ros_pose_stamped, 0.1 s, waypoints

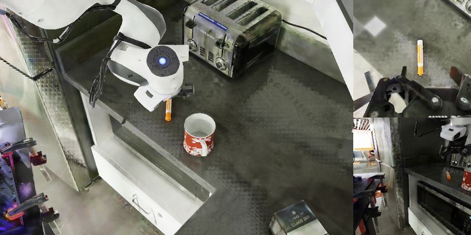R 641 29 116, 21 47 -86, 91 -41 0, 88. Camera 354 -712 963, 25 59 -77, 92 -39 0
pose: {position: {x: 0.6409, y: 0.0285, z: 0.1160}, orientation: {x: -0.810, y: -0.522, z: -0.224, w: 0.145}}
gripper: {position: 0.0878}

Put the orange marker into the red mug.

pose: {position: {x: 0.6409, y: 0.0291, z: 0.1135}, orientation: {x: -0.811, y: -0.521, z: -0.224, w: 0.144}}
gripper: {position: 0.0836}
